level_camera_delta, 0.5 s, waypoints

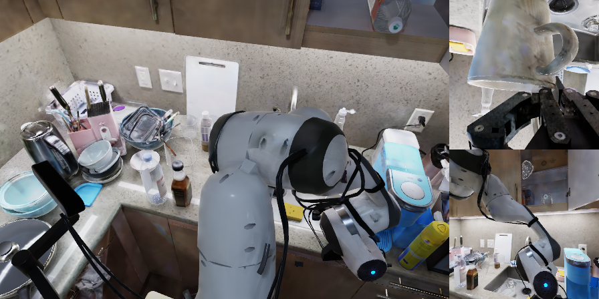R 343 818 568, 3 48 88, -99 10 -3, 9. Camera 977, 0 70 71, 100 0 0

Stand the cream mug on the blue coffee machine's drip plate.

R582501446504517500491
